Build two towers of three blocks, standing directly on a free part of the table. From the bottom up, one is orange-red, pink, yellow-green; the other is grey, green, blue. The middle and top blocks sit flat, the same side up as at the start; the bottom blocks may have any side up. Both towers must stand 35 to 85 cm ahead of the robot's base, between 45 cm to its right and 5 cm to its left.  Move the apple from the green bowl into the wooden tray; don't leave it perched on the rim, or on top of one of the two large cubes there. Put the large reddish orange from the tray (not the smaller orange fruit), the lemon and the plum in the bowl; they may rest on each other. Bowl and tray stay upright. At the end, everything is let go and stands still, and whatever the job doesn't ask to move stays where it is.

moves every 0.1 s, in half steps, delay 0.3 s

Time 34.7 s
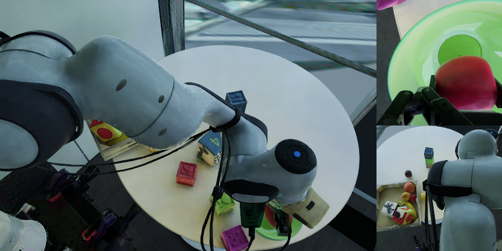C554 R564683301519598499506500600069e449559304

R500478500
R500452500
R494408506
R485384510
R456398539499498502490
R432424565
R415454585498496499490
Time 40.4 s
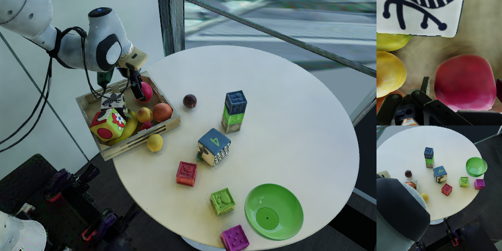C554 R455682417518598503479501598087e400544335

R496474500
R491446499
R496416484492498502500
R504406470486496504500
R546434446471492506500
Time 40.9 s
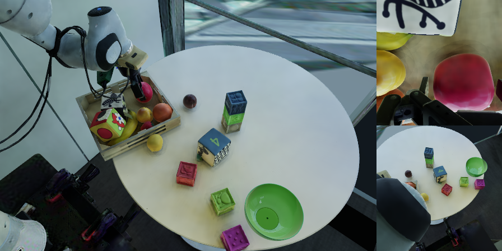C554 R455679418518598504478500598088e400543333

R578464425460488509500
R596512424458490508500
R582536435464490507500
R544546456477492503500
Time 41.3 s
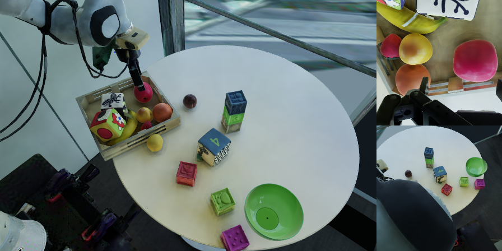C554 R460663409515598490473514595088e399537326

R523536476487496502500
R505512491
hold
R500496500
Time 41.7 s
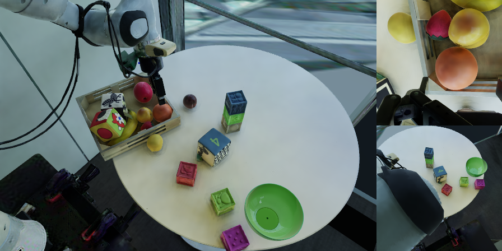C554 R474670397512594469467533588088e406544333

R498498496
hold
hold
hold
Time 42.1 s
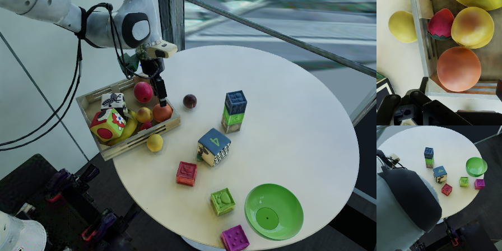C554 R475671396512594468466534588088e407545334

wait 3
R501518498
R500536496
R504546493
R507542492
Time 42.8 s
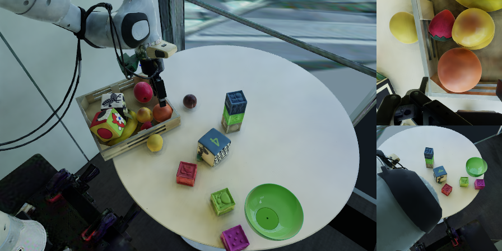C554 R475671396512594468466535587088e406545334

R507530492
R504528493
R502522497
R501514498
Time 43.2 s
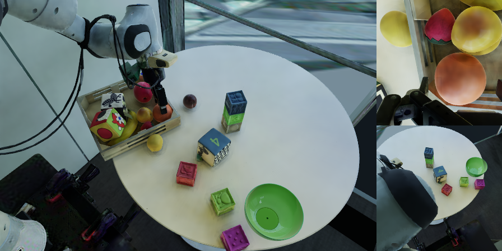C554 R475679394512594467466535587088e408548336

R502506501502502501460
R500504500502500501460
R499504502502500501460
R499502502500500500460
